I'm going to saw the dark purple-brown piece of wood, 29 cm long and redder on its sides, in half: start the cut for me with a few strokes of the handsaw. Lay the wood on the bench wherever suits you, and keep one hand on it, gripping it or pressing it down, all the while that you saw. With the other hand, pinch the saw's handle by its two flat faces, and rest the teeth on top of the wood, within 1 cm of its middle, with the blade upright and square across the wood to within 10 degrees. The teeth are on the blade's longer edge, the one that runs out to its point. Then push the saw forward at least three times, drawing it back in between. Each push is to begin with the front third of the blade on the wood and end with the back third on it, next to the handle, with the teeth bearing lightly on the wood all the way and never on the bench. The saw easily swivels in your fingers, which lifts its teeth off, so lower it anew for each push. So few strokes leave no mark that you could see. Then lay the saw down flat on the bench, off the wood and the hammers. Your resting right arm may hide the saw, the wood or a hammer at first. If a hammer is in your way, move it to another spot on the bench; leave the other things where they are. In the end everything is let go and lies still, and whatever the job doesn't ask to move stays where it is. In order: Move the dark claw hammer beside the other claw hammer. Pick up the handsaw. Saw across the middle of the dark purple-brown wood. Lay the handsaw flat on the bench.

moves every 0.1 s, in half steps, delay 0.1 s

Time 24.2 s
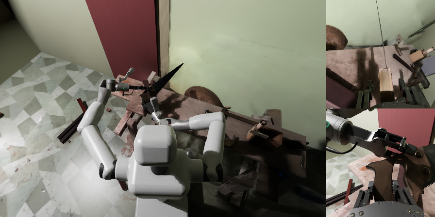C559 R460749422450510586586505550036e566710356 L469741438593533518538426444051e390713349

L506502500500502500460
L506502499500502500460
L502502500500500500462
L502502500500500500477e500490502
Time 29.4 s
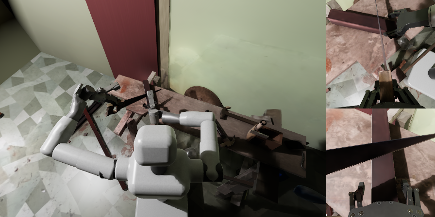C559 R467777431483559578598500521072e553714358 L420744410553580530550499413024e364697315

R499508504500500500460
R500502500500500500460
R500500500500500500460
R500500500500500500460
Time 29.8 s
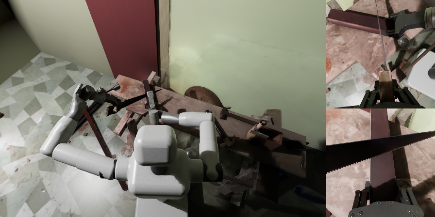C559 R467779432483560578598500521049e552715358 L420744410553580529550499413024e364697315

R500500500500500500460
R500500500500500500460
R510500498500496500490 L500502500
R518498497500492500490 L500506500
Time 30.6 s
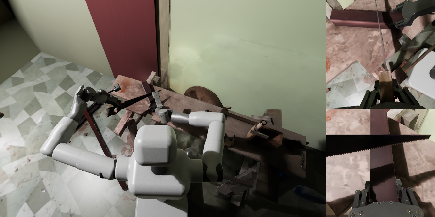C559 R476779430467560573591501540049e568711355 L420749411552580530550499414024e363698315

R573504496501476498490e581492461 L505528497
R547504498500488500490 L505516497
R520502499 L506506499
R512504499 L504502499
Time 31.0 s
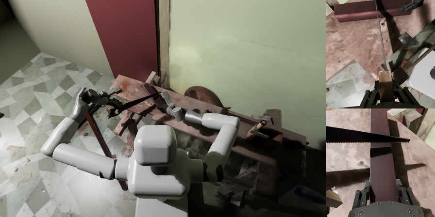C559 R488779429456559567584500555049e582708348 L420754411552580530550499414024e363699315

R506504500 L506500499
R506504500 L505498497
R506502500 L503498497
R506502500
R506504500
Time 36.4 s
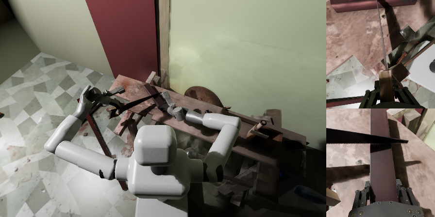C559 R489779429456559567584500555049e583708348 L421757412545586526552499414024e366700320

L564508539497500503490
L574508549
L586508554
L587510556499500502490
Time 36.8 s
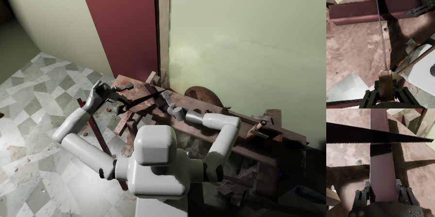C559 R489779429456559567584500555049e583708348 L434758420544586525552499414024e373699332

L587510556
L587508556497500503490
L577506552
L574506549499500504490
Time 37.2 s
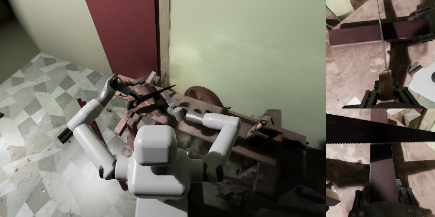C559 R489779429456559567584500555049e583708348 L452759432542588524551499414024e386700346

L557506539
L545506530497500503490
L526506520
L520502515
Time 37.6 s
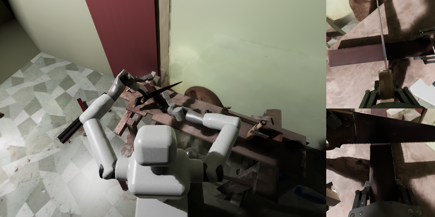C559 R489779429456559567584500555049e583708348 L463760439541589522551498414024e397699354

L491496496
L466494480
L425492457499498502490
L404492440
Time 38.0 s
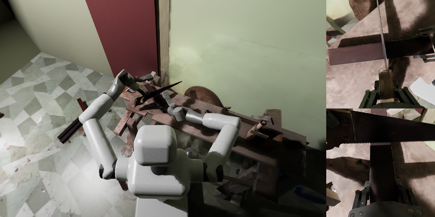C559 R489779429456559567584500555049e583708348 L460759437540589522551498414024e395699352

L385492428
L381492421499500504490
L381490421
L384488424
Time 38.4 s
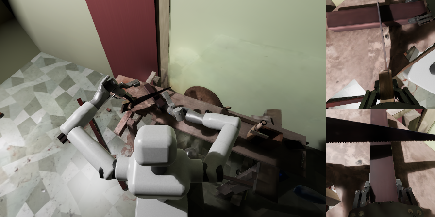C559 R489779429456559567584500555049e583708348 L437758422539590521551498414024e377697338

L404492440
L427494455
L465496476
L488498493
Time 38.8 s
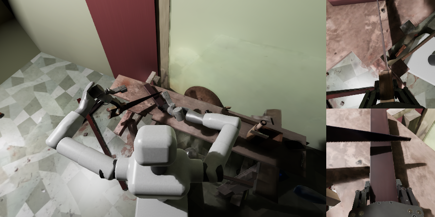C559 R489779429456559567584500555049e583708348 L419756411538590521551499414024e367697323

hold
hold
hold
L501502498499498504490
L503504495500498506490
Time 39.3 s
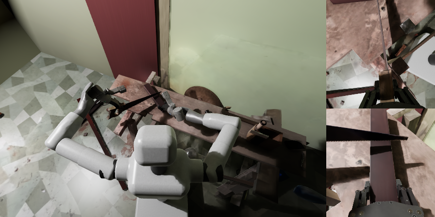C559 R489779429456559567584500555049e583708348 L419756410538590521552499414024e366697322

L503502497
L502502500
L505502505499500502490
L510502508
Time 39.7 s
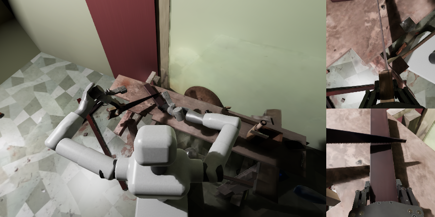C559 R489779429456559567584500555049e583708348 L419757410536591521552500414024e367697322

L528504520
L542506528
L564508539499500502490
L574508549e551488572
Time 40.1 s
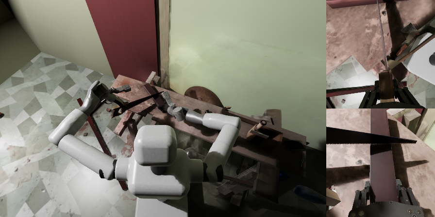C559 R489779429456559567584500555049e583708348 L426757414535591521552500415024e371696329

L586508554497502503490e561490577
L583508557497500505490
L587508558
L587510556499500502490
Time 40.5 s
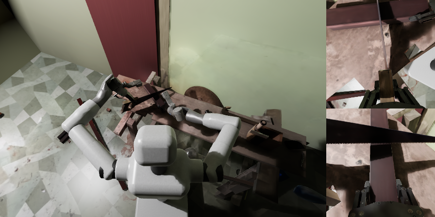C559 R489779429456559567584500555049e583708348 L443759425533592520552500414024e383695343

L579508552497500505490
L574508549
L557508539
L543508530499500502490
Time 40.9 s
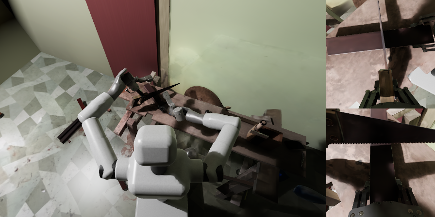C559 R489779429456559567584500555049e583708348 L459759435531593519551500414024e399695355

L528506520
L520504515
L491500496499498502490e497486497
L467496477e467482484
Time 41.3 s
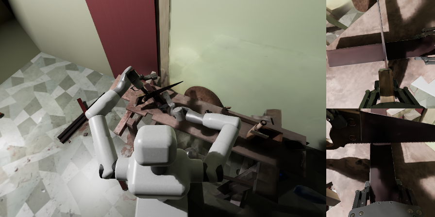C559 R489779429456559567584500555049e583708348 L464760439531593518551500414024e405694357

L425492457
L402492440
L385492428499500502490
L381490423
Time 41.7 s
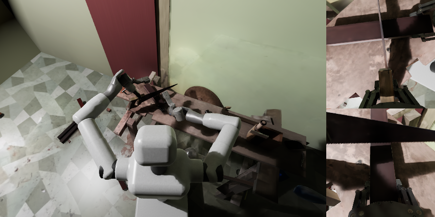C559 R489779429456559567584500555049e583708348 L449759429530594517552500414024e391692349

L383488422
L383488422499498502490
L408490437
L428492454
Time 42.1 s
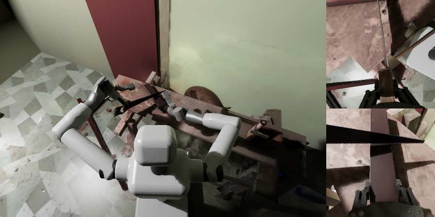C559 R489779429456559567584500555049e583708348 L425757413528595516552500414024e374690333

L465496476
L488498493
hold
hold
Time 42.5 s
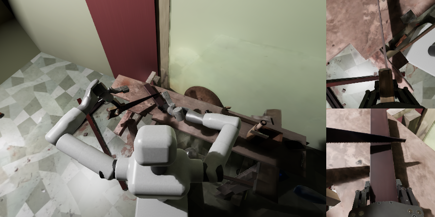C559 R489779429456559567584500555049e583708348 L419756409528595517552500415024e369691326

hold
L500504500
L502506500
L507506502
L512504507499500502490
L530504519
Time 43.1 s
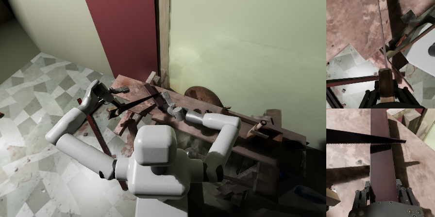C559 R489779429456559567584500555049e583708348 L419757409528595517552500414024e370691327

L543506530
L562508540e543486557
L574508549499500502490e557486568
L580508556498502507490
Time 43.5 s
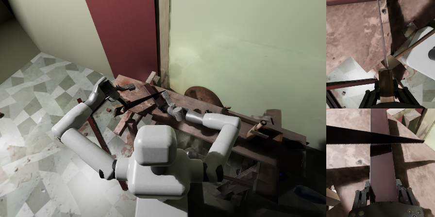C559 R489779429456559567584500555049e583708348 L430758416527595516552500415024e377689335

L587510558
L589510558
L585508557499498502490
L579508552497498503490
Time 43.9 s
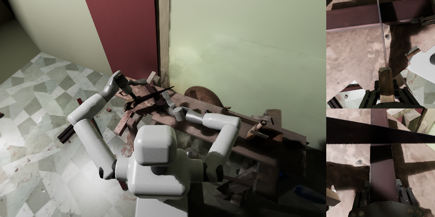C559 R489779429456559567584500555049e583708348 L447759428525596515551500414024e392688349

L576508547497500503490
L557506539
L543506530499500504490
L526506522
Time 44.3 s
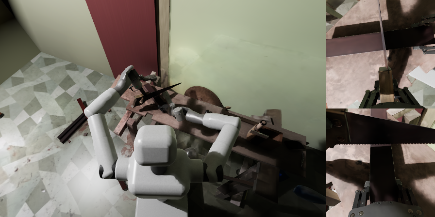C559 R489779429456559567584500555049e583708348 L461760436523596514551500414024e408689358

L522506515
L508504508
L503504503e511492501
hold
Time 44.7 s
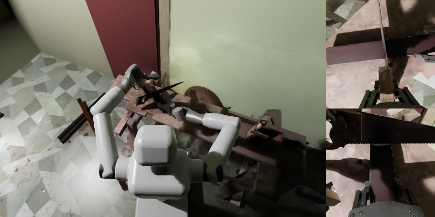C559 R489779429456559567584500555049e583708348 L464760439522597513551500414024e415689360

hold
hold
hold
hold
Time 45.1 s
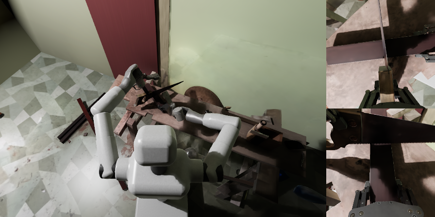C559 R489779429456559567584500555049e583708348 L464761439522597513551500414024e415688360

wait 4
L500490500
L500478500
R500500500500500500517 L504462499497498495490
R500500500500500500517 L506454499496496491490
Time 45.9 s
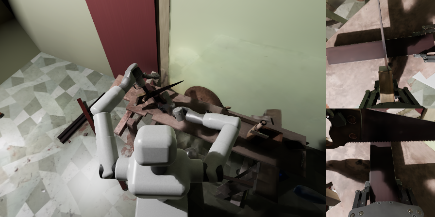C559 R489779429456559567584500555049e583708348 L465758439523597512551499414024e416687360

R500500500500500500514 L512476497490490476490
R496496499 L521502493484484463490
R500478494 L522520488478480456490
R505462486 L525522483475480451490e471542499
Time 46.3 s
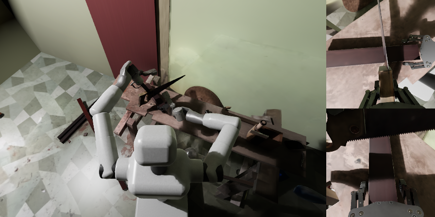C559 R490780429456560567584499555064e584707347 L468754437541591507556481419024e413689359

R511434477502498501500 L525516483475480449490e468544496
R512418466505498503500 L515514486477480452490
R500422444516490506500 L520506482477480450490
R487438423525480508500e552506454 L525500477476482448490
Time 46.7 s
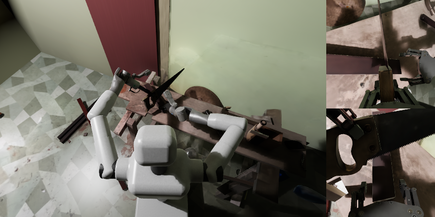C559 R492768423455557568583499556064e590703343 L474756434570571501554448434024e407699358

R480454406529474509490e554520445 L527494475475482449490
R477456401532472512490 L522492474475482451490
R485468423523478511494 L518488475479484458490
R493480448514484507500 L515488478482488463490
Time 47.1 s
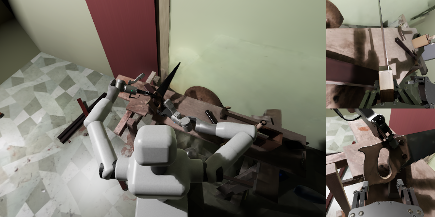C559 R488757406439538570572490569055e600705334 L479754430590543503538422451024e399710355

R498488476509492502500 L511490485490494476490
R499498490 L506496492497498488490
L503494497e496494499
L501494498e496490499
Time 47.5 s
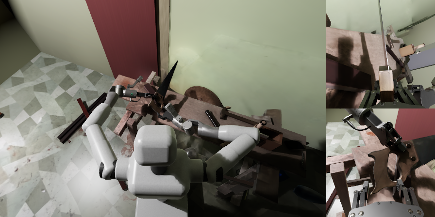C559 R487755401435534568569487572055e602705330 L481753428595530505529414458024e395715352

hold
L500494498
L502494500
hold
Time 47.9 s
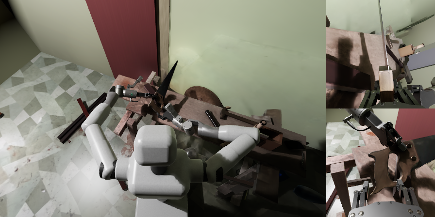C559 R487755401435533568568487572055e602705330 L481753428595529505529414458024e395714352

hold
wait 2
R497504503500500502500
R495510505501500504500
R481518521
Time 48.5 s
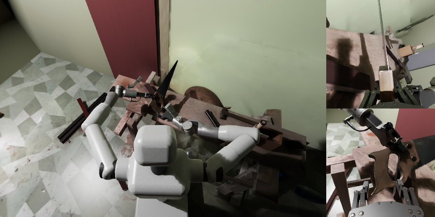C559 R487755401435532568569487572055e601706331 L481753428596529505528414458024e395714352

R466522536
R458520544
R456518546
R467514533
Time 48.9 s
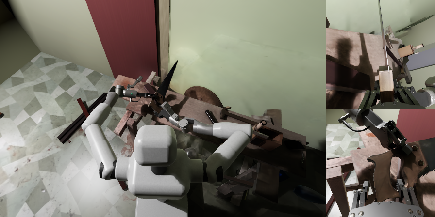C559 R481759408435532568569488572055e596708337 L481753428596529504528414458024e395714352

R478508520e481520513
R490502509500498500460e493516504
R495500503500500500460
R499498502500500500460
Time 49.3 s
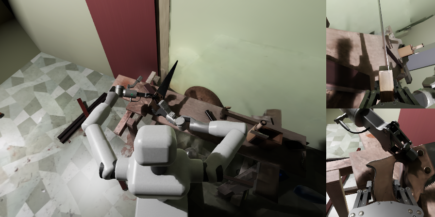C559 R477761412434532568568488572039e592711341 L481753428596529505528414458024e395714352

R499500502500500500465
R498500500500500500465
R498500500500500500465
L500500498498500500531
L500500498498500500531
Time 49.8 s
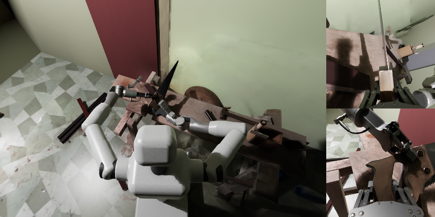C559 R477761412434532568568487572037e592711341 L481753428596529505528414458026e395714352

L500500500500500502526
R499494502 L498506499500500502508
R500494502 L487500499
R500496502 L475496500
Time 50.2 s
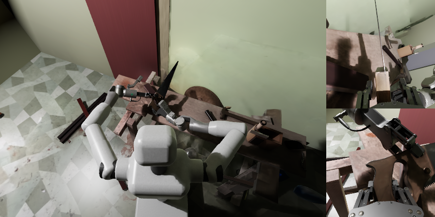C559 R477762412434533568568488572037e592712341 L481752428596529504528414458054e394714352

R499496502 L439486497
R500496502 L406476497
R508494498498504500490 L401476500
R513492493494506500490 L416478501
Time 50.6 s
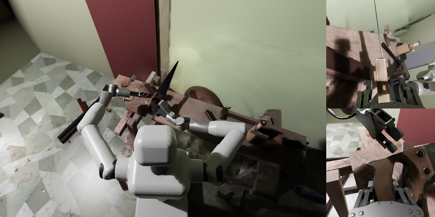C559 R477761412435533568569488572037e592711340 L468748427596528504527414457054e390711349

R538490480482518494490 L451490500
R559488471473528490490 L480498503
R571496461468534489490 L496504499
R577512455466538488490 L496504501
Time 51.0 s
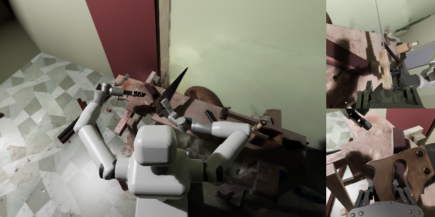C559 R487761407448547572580495560036e596709338 L460746427596529504528414457054e388709348

R579540453464538487490 L496502501e500486502
R577558455464538489490e507522488 Le500486502
R567570462470532489490e503532489 L498504500
R553576466473524492490
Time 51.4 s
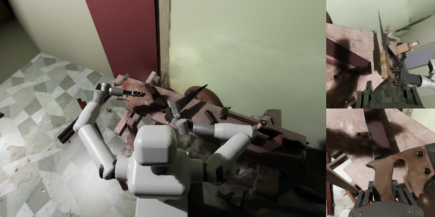C559 R504770399474569568593500536036e598709335 L459746427596529505528414458054e388708348

R529564478484514496490
R515550492493506498490
R502540493
R501532496
